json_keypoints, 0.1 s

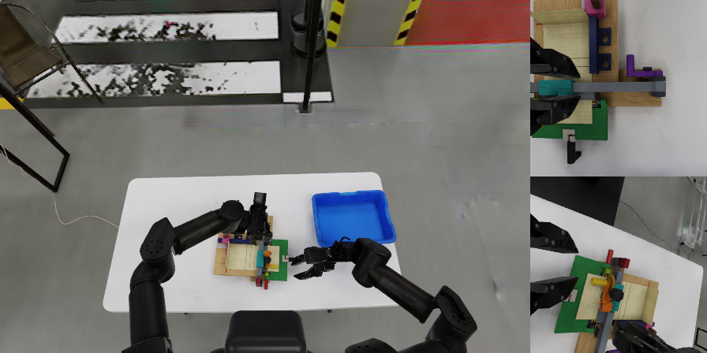R 342 -116 114, -8 64 -77, 98 19 6, 36. L 450 20 111, 1 -1 -100, -6 -100 1, 26. Camera 55 -30 1339, 49 2 -87, 1 -100 -2
{"right": {"points": [351.1, -192.6, 206.3, 314.8, -121.2, 112.8, 369.2, -110.7, 116.1]}, "left": {"points": [449.0, 20.6, 230.7, 448.4, -3.2, 110.9, 451.2, 42.8, 110.6]}}

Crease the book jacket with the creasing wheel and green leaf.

{"right": {"points": [386.4, -230.5, 168.0, 359.4, -148.6, 80.0, 415.7, -148.7, 80.6]}, "left": {"points": [449.1, 20.4, 230.8, 448.4, -3.6, 110.9, 451.3, 43.3, 110.7]}}
